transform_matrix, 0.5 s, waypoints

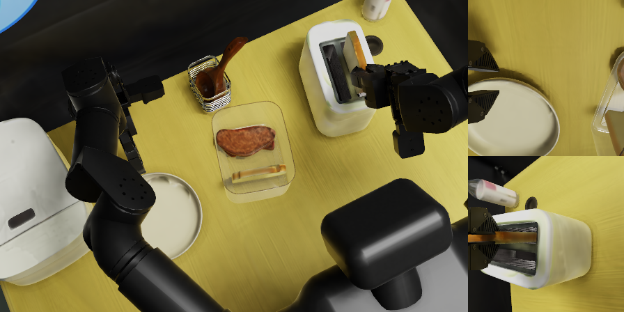R 403 -248 221, 58 -19 -79, 21 97 -8, 8. L 483 252 66, -42 4 -91, -90 8 42, 26. Camera 27 241 1360, 28 -14 -95, -45 -89 0
right matrix: -0.787 0.215 0.578 0.403 0.127 0.974 -0.189 -0.248 -0.603 -0.075 -0.794 0.221; gripper: 0.008
left matrix: -0.086 -0.903 -0.421 0.483 -0.996 0.076 0.041 0.252 -0.005 0.423 -0.906 0.066; gripper: 0.026

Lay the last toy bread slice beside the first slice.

right matrix: -0.769 0.277 0.576 0.405 0.211 0.961 -0.181 -0.240 -0.603 -0.018 -0.797 0.277; gripper: 0.001
left matrix: -0.087 -0.903 -0.421 0.483 -0.996 0.076 0.041 0.252 -0.005 0.423 -0.906 0.066
